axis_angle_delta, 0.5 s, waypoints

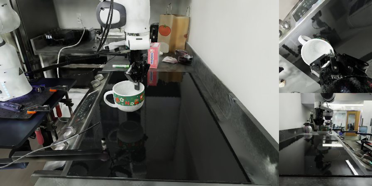R 623 -116 119, 0 1 -100, 59 81 1, 5. Camera 661 -770 445, -4 88 -48, 100 5 0

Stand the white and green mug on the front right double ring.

position: 1.1 -7.9 -0.4; rotation: -0.02 -0.01 -1.00 7.3; gripper: 0.0
